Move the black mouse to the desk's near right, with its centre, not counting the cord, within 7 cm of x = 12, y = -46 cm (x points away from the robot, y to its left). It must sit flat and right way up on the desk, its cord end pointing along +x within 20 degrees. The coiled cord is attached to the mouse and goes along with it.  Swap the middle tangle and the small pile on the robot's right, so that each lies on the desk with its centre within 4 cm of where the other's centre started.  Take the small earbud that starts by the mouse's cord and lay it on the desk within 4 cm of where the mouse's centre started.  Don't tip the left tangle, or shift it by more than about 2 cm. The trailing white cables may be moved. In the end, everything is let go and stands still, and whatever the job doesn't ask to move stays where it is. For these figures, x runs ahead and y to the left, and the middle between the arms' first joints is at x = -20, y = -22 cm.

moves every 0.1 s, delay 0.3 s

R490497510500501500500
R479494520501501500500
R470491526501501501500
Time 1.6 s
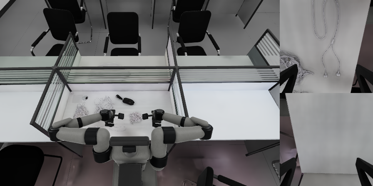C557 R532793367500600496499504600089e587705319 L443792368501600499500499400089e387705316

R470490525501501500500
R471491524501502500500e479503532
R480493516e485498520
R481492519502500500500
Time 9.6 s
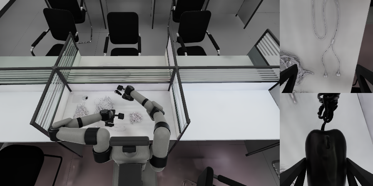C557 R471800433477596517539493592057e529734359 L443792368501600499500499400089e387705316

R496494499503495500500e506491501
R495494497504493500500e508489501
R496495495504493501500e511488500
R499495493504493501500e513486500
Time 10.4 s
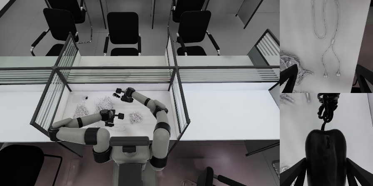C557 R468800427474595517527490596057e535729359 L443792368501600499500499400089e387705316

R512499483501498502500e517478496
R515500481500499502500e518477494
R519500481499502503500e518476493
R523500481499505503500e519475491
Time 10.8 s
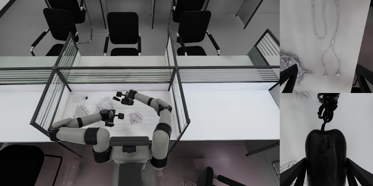C557 R470801419470594515520491598057e541722358 L443792368501600499500499400089e387705316

R527500481498507503500e519475490
R530499481498509503500e519475488
R534497483498513503500e518474486
R537496484498516502500e518474485
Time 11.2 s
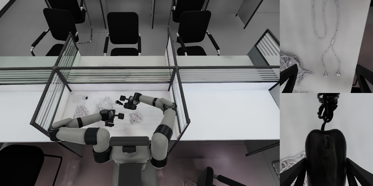C557 R477803409467594513524495597057e548713355 L443792368501600499500499400089e387705316

R540495486498518502500e517474483
R541494486499520501500e517475482
R544494487499522500500e516476481
R544493488499523500500e515477480
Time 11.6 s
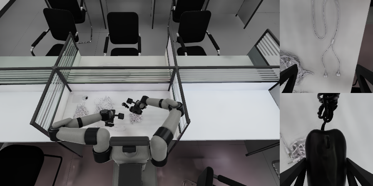C557 R491804400466593513541502591057e555703349 L443792368501600499500499400089e387705316

R546492490500524500500e514478479
R546492490500525499500e513480479
R546492489500525498500e512482479
R544492488500524498500e511483479
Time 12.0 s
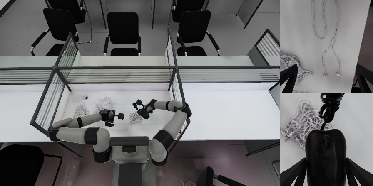C557 R509803392471594519567505574057e561695342 L443792368501600499500499400089e387705316

R543492487500524497500e510485480
R540493487500523497500e509487481
R535493488501520497500e507488482
R531494488501518497500e506490484
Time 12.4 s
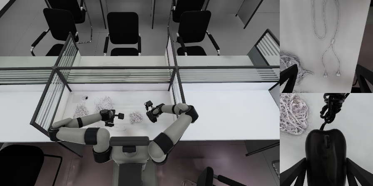C557 R527802386482595525588505547057e566688335 L443792368501600499500499400089e387705316

R526494489500516498500e505492486
R521495492500513498500e504494489
R517496495501509498500e503495492
R510497497501505499500e501497495
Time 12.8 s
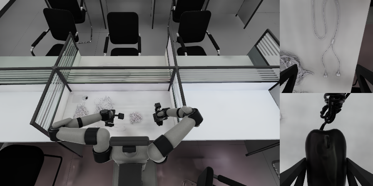C557 R540800379493596527598502521057e569684328 L443792368501600499500499400089e387705316

R505497500501503499500e501498497
R502497503
R501498502
R501499502
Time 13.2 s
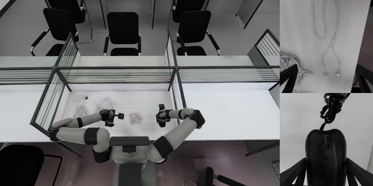C557 R546800377497596526599500512057e570683325 L443792368501600499500499400089e387705316

R502499502
R501499501
hold
hold
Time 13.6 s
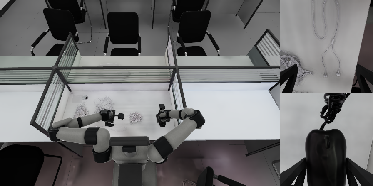C557 R546799377497596527599500510057e570682325 L443792368501600499500499400089e387705316

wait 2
R500512500
R500525500
R500534498
R500533498
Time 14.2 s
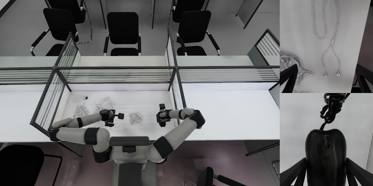C557 R546799377498596528600500510057e570683326 L443792368501600499500499400089e387705316

R500528498
R499518498
R499514500
R500513501
